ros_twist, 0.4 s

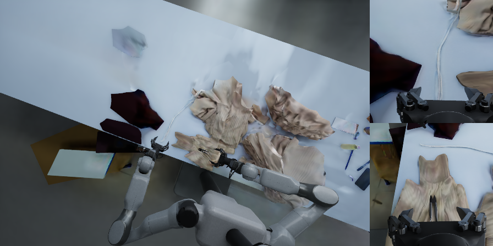R 282 131 126, 0 66 -75, 100 0 0, 88. L 263 504 122, 59 -4 -80, -7 -100 0, 88. Camera 345 355 1385, 7 3 -100, 35 -94 -1

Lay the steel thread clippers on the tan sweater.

finished: true
